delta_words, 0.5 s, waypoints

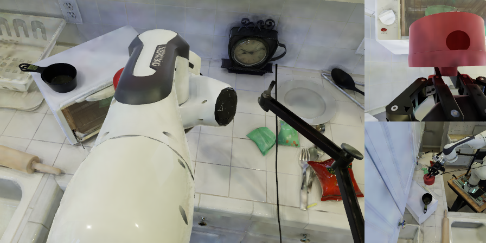R -122 552 555, -58 45 68, -77 -2 -64, 23. Camera 840, 0 80 59, 100 0 0

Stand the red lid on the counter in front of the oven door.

R right 3 down 61 near 48 tipaway 1 ccw 2 close 22
